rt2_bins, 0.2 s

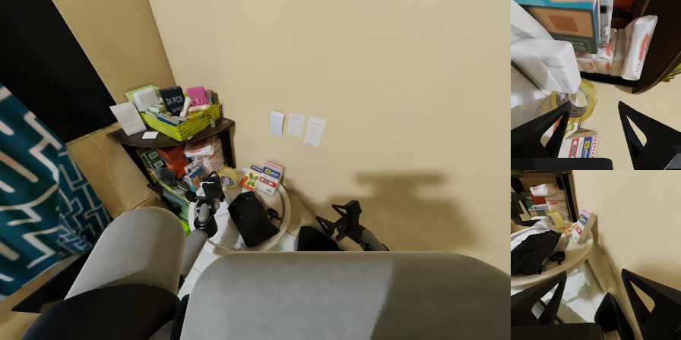R 378 -212 107, 80 51 -31, 54 -84 0, 89. L 536 234 115, 98 7 -19, 19 9 98, 76. Base. Camera 65 59 663, 70 0 -72, 0 -100 0

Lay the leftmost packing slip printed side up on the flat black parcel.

0 128 128 128 128 128 128 3 117 131 156 128 127 128 37 128 128 128
